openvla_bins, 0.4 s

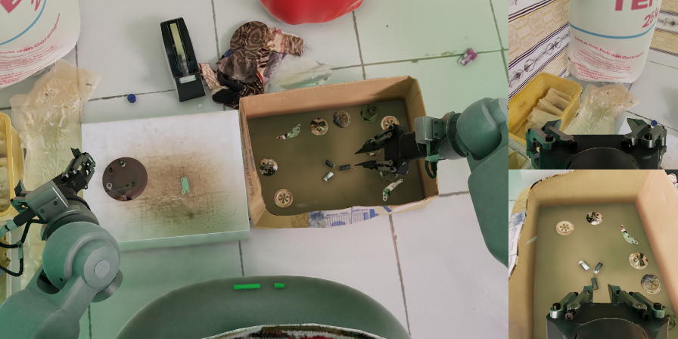R 206 -21 1240, -56 15 81, 1 -98 18, 22. L -347 -7 1060, -42 -41 81, 82 -55 15, 96. Camera 1253, 0 -26 -97

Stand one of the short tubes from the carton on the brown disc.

127 132 137 120 132 96 56 128 129 129 128 128 128 255
